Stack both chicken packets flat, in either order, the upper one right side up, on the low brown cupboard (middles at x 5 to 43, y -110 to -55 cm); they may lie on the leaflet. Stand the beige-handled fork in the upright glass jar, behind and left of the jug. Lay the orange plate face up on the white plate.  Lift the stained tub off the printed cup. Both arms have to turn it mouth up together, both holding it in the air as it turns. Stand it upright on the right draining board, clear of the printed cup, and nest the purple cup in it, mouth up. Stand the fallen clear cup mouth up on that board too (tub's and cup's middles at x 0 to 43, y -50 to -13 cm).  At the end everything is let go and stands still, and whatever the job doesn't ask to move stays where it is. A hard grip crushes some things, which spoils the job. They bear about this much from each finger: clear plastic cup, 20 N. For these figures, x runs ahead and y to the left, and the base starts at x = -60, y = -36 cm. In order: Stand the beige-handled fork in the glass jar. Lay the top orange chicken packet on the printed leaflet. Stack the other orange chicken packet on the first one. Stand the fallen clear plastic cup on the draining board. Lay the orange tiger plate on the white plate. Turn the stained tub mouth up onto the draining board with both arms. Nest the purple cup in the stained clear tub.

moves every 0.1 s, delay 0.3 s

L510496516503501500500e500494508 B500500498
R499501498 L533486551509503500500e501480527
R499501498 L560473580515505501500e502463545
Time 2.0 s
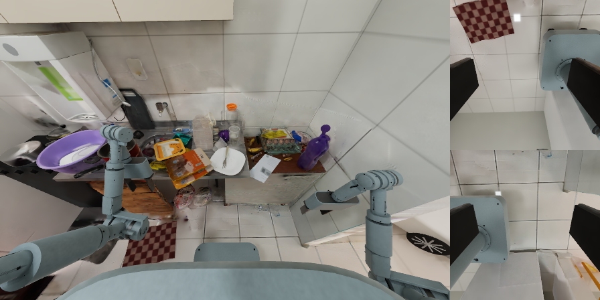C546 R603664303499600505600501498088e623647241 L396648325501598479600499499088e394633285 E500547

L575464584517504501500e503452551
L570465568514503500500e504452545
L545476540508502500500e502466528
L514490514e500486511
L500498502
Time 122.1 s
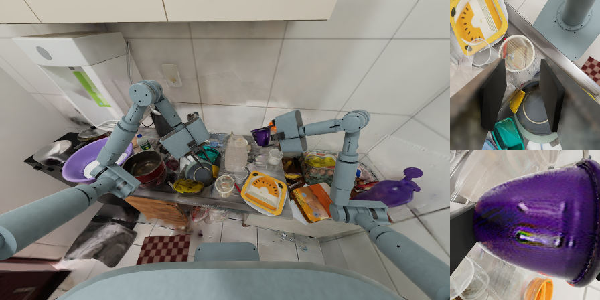C546 R545601371445564554473425561078e611627293 L480607335539591484421524444032e394594317 E500547

R495493475504493501500e512502493
R497497485502496500500e507501496
R499500495e503500499
hold
hold
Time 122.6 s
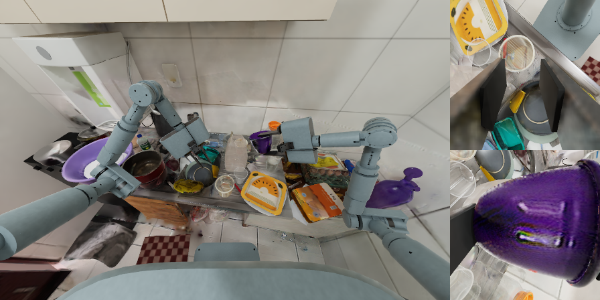C546 R540593351433555550465417543078e621629288 L480607335539591484421524444032e394594317 E500547

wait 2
R496502500501498500500e501501499
R485508499503494500500e502504494
R472518497504490500500e503508489
R461526495506487500500e504511484
R454534491507485501500e505513480
R452540488507485502500e506513478
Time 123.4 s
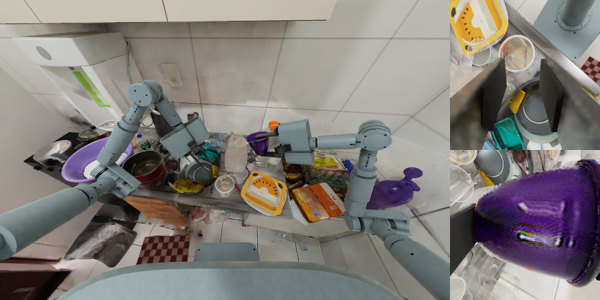C546 R535595350429552547462415536078e623630285 L480607335539591484421524444032e394594317 E500547

R454544485506486503500e506513477
R458545483506488503500e506512476
R464544483506491503500e506510478
R472539485505494503500e506508481
R481531488503496502500e504506486
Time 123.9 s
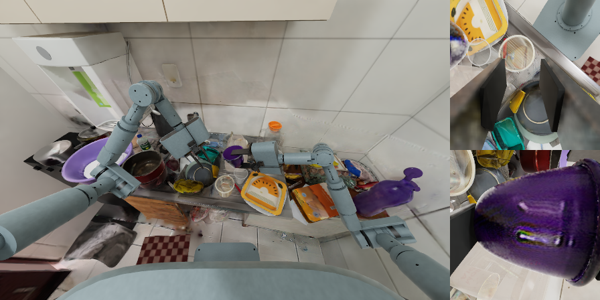C546 R510613344416542534459410512078e625637274 L480607335539591484421524444032e394594317 E500547

R490518492e502503492
R497508496e500501498
R499502499
hold
hold
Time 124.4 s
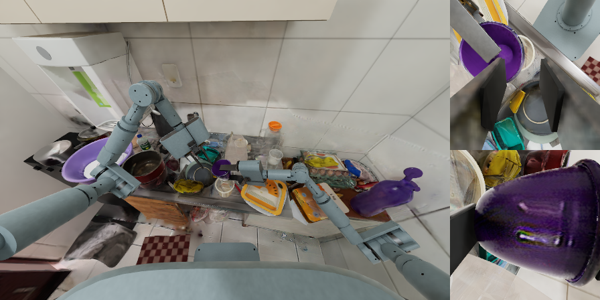C546 R499628338412537529462407502078e628640266 L480607335539591484421524444032e394595317 E500547

hold
L502505499
L505511498
L506513497
L506512497e514518493
L506512497e516519492
L506508497
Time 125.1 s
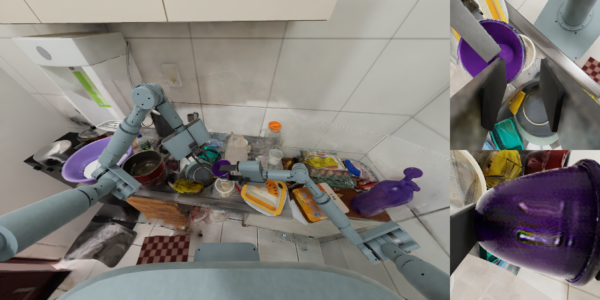C546 R499628338412537529462407502078e628640266 L481609335539591484421524444032e394596316 E500547

L504507498
L504509498
L504509498e509512494
L504508498e510512494
L505507497
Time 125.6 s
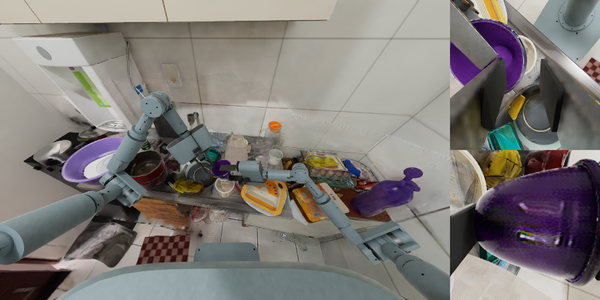C546 R499628338412537529462408502078e628640266 L484615334539591484421524444032e399602314 E500547

L503506499
L502505499
L502505499
L502505499e506507496
L502504499e507507496
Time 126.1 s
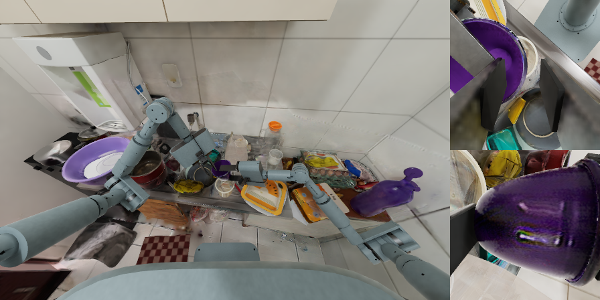C546 R499628338412537529462408502078e628640266 L486618333539591484421524444032e401606312 E500547

L503504499
L502504499
L501503499
L501503499
L501502500
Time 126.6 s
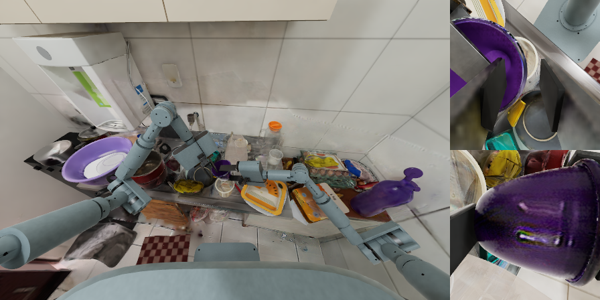C546 R499628338412537529462408502078e628640266 L487621333539591484421524444032e403609310 E500547

L501502500
L501502500
L501502499
L501502499
L501503500
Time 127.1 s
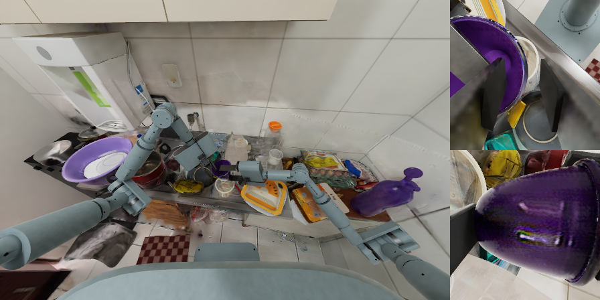C546 R499628338412537529462408502078e628640266 L487622333539591484421524444032e403609310 E500547

L501502500
L501502499
L501502499
L501502500
L501502500
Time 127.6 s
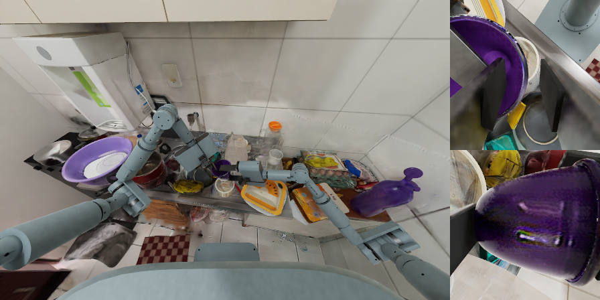C546 R499628338412537529462408502078e628640266 L488623332539591484421524444032e403610309 E500547

L501502499
L501502499500500500495
L500501500500500500495
L500500500500500500491
L500500500500500500491
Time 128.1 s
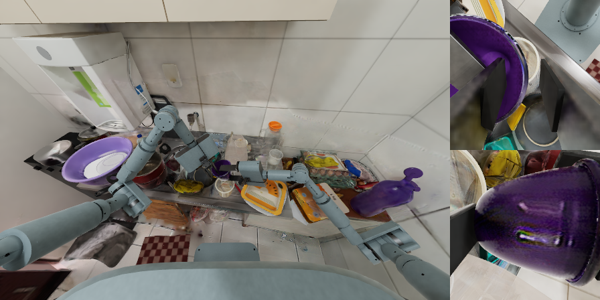C546 R499628338412537529462408502078e628640266 L488624332539591484421524444030e403611309 E500547

L500500500500500500491
L500500500500500500491
L500500500500500500493
L500500500500500500494
L500500500500500500495
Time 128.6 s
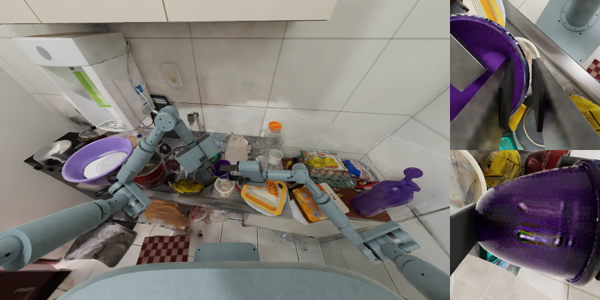C546 R499628338412537529462408502078e628640266 L489624332539591484421524444016e403611309 E500547

L500500500500500500495
L500500500500500500495
L500500500500500500495
L500500500500500500495
L500500500500500500505
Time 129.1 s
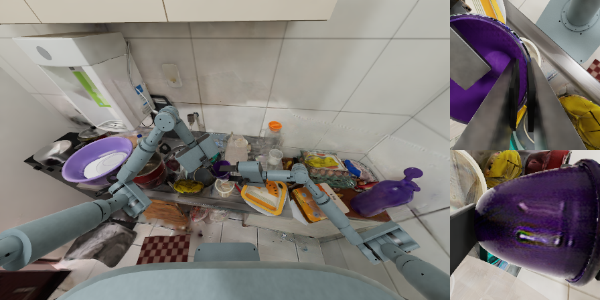C546 R499629338412537528462408502078e628640266 L489624332540591484421525443006e403611309 E500547

hold
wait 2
R500500500500499500514
R500500500500499500511
hold
hold
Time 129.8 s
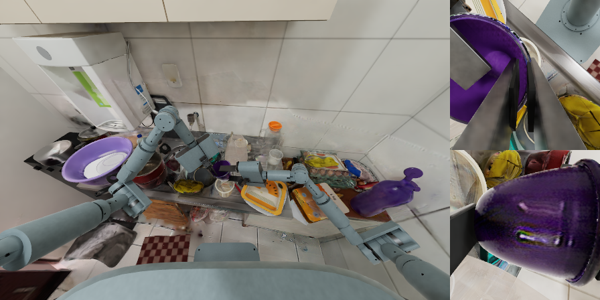C546 R499629338412537528462408502081e628640266 L489624332539591484421525443006e403611309 E500547

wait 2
R506498498
R511495497
R512495497
R511496497
R512496497
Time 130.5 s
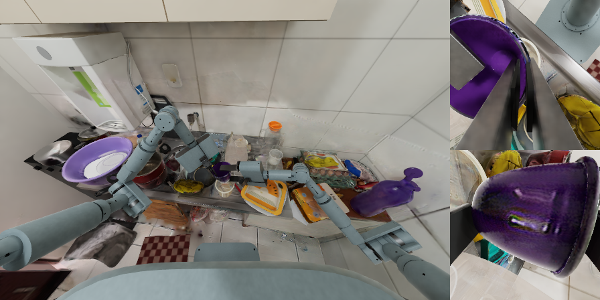C546 R500628338412537528462408502088e629640266 L489624332540590484421525444005e403611309 E500547

R512495496
R512495496
R511496497
R510494497 L502503498500500507500
R509491497 L504506495499500514500
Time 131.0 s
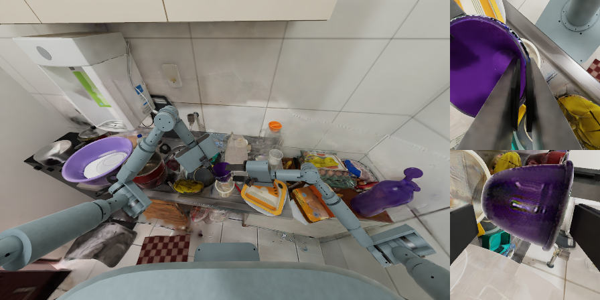C546 R506625336411537528462408502088e634639264 L489624332540590484421525444004e403611309 E500547

R507493498 L505504496500501510500
R507493498 L505504497500501510500
R508491498 L505507495499500513500
R506493499 L506504496500500509500
R505494499 L503507498500500504500
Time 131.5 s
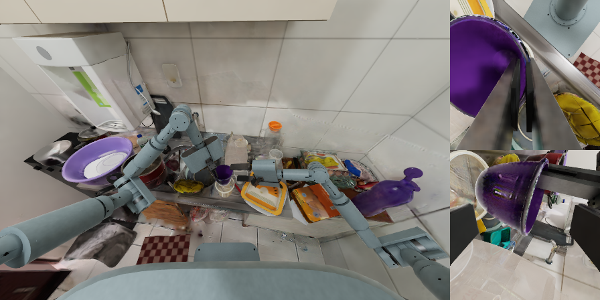C546 R511622334411537528462408502088e638637263 L490626331527595483418514444004e409606312 E500547

R505494498 L501512499500500503500
R505494498 L501514499
R505494498 L501513499500500502500
R503497499 L500513500e505508495
L500513500e503510493
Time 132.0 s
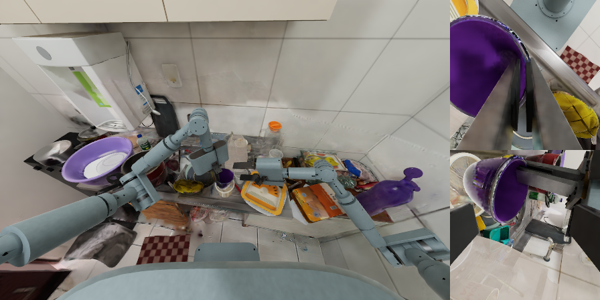C546 R514618333411537528462408502088e640636264 L491631329512598483417501444004e416603314 E500547

L501514499
Re495503498 L500512500
Re495503497 L499511500
L500511499
L500509499
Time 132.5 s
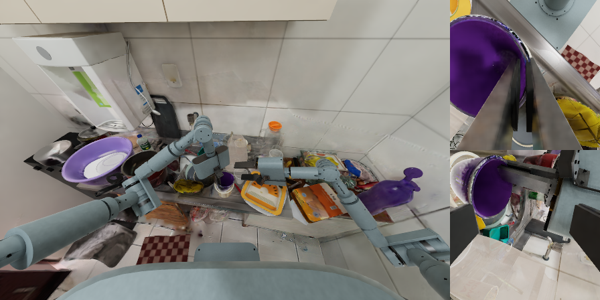C546 R516617333412537528462408502088e641635264 L492638329511598483417500444004e416607311 E500547

L499508500
L500504500500500500522
L500501500500500500522
L500500500500500500508
hold
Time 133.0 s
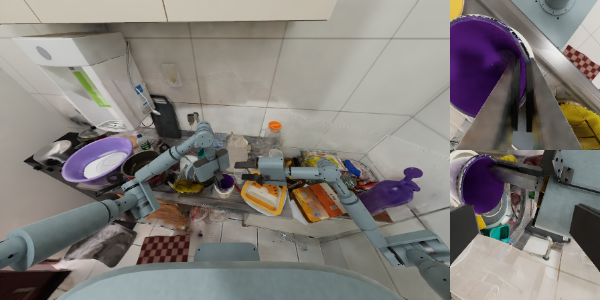C546 R516617333411537528462408502088e641636263 L492643329511598483417500444011e415609310 E500547

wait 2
L499494501
L499489502
L499488503e506497501
L499489503e506497501
L500491501
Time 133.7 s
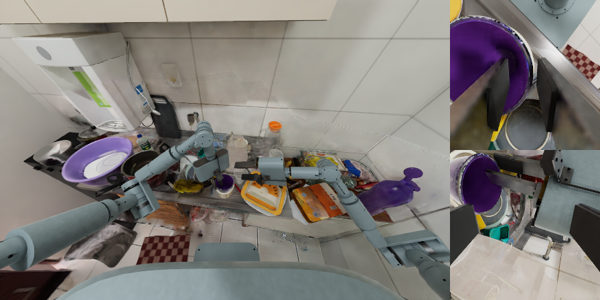C546 R516617333411537528462408502088e640636263 L491642329510598483417499444026e415609310 E500547

L500491501
L500493502
L500494502
L499494501
L499494501
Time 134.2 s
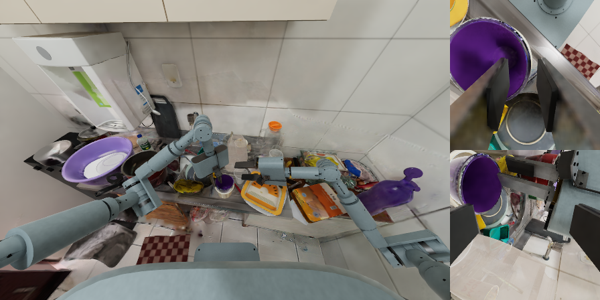C546 R516617333411537528462408502088e640636263 L491637330510598483417499444026e417607311 E500547

Re496503498 L500494501
Re495503498 L500495501
L500496501
L500496501
L500496501
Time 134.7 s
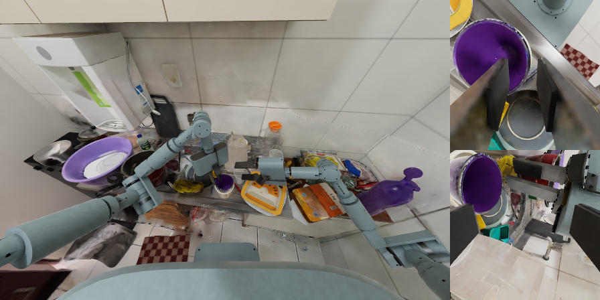C546 R516617333411537528462408502088e640636263 L490634331510598483417499444026e417605312 E500547

L500496501
L499497500
L500498500
L500497501
L500497501
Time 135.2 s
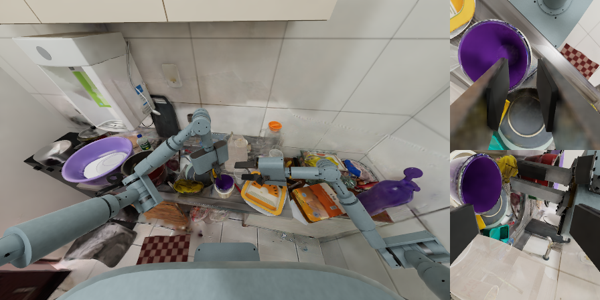C546 R516617333411537528462408502088e639636263 L490632331510598483417499444026e418604313 E500547

L500498500
L500498500
L500497501
L500497501
L500498500
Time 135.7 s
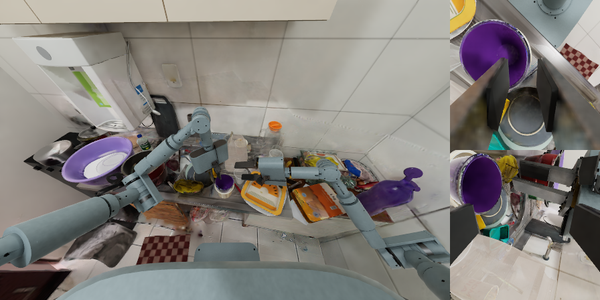C546 R516617333411537528462408502088e639636263 L490631331510598483417499444026e418603313 E500547

L500498500
Re495503498 L499497501
Re495503498 L499498500
hold
hold
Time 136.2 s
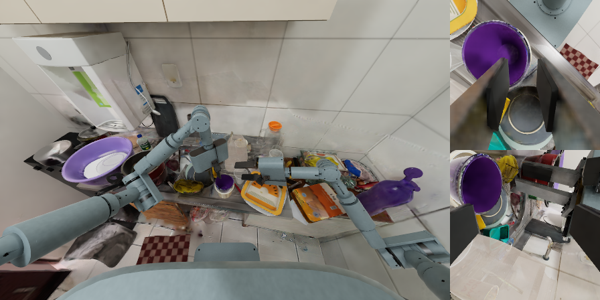C546 R516617333412537528462408502088e639637263 L490630331510598483417499444026e418603313 E500547

hold
hold
hold
hold
hold
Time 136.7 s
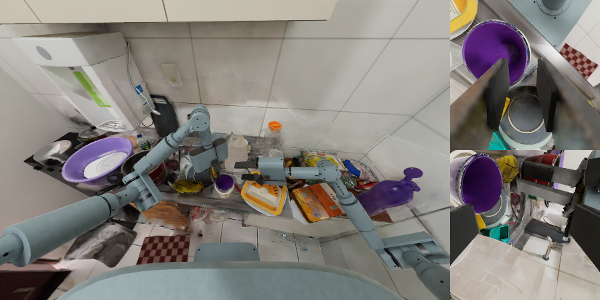C546 R516617333411537528462408502088e638637262 L490629331510598483417499444026e418602314 E500547

hold
hold
hold
hold
hold
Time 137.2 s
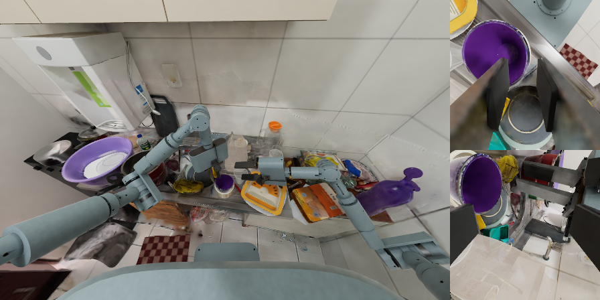C546 R516617333411537528462408502088e638637262 L490629331510598483417499444026e418602314 E500547

hold
hold
hold
hold
hold
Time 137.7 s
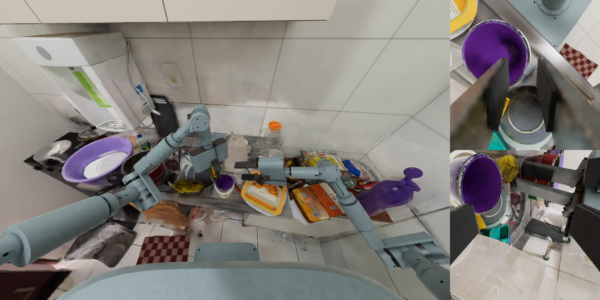C546 R516617333411537528462408502088e638637262 L490629331510598483417499444026e418602314 E500547

done
